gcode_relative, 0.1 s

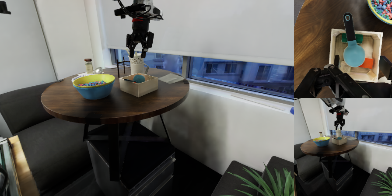R 594 22 160, -29 -9 -95, -9 99 -7, 70. Camera 158 -480 262, 63 65 -42, 71 -71 -2

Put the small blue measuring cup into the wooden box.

G91 G1 X0.0 Y0.0 Z0.0 A0.0 B0.0 C0.0 S70.4
